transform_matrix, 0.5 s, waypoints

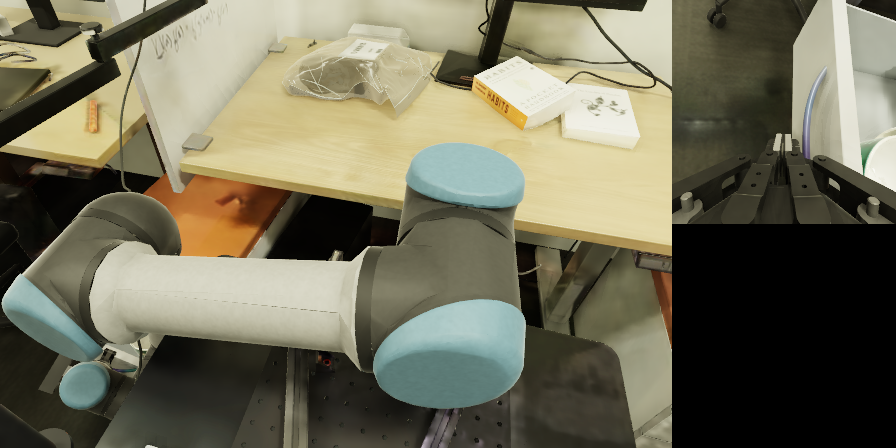R 686 -8 99, 45 -39 -80, -20 -92 33, 1. Camera 82 366 1053, 10 -70 -71, -99 -14 0
matrix: 0.868 -0.205 0.452 0.686 -0.017 -0.923 -0.385 -0.008 0.496 0.327 -0.804 0.099; gripper: 0.001

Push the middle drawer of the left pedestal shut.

matrix: 0.902 -0.204 0.380 0.685 -0.013 -0.894 -0.448 -0.033 0.431 0.400 -0.809 0.101; gripper: 0.000
